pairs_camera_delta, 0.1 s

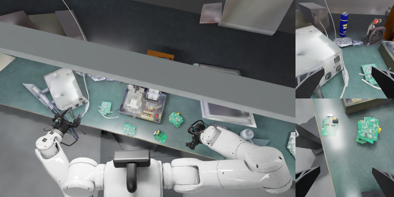R 261 227 1145, -27 15 95, 52 -81 27, 89. L -452 84 1160, 23 -63 74, 97 22 -12, 90. Camera 1344, 1 -31 -95

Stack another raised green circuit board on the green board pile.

R: position x=+0 y=+0 z=+0 grip=+1 | L: position x=+28 y=-27 z=+35 rotation rx=-1.2 ry=+1.7 rz=-2.7
